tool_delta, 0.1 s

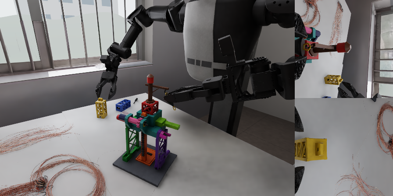R -250 375 921, -16 71 -69, -97 0 23, 60. L 71 202 514, -86 33 40, 44 7 89, 31. Camera 479, 0 38 93, 100 -1 0

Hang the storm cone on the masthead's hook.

R500500500500500500501 L497500503500514498486
